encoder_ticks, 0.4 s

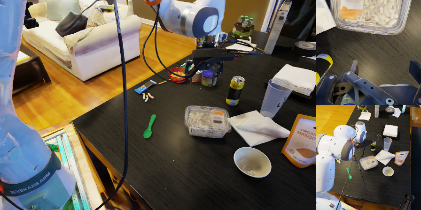R joints -1 30 8 -105 -7 136 -43, 647 74 172, 2 -1 -100, -81 58 -2, 88. Camera 145 -389 613, 39 65 -65, 84 -54 -3
2037,2394,2144,856,1963,3592,1563,88

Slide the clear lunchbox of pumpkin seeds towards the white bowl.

2020,2387,2160,847,1975,3581,1557,88
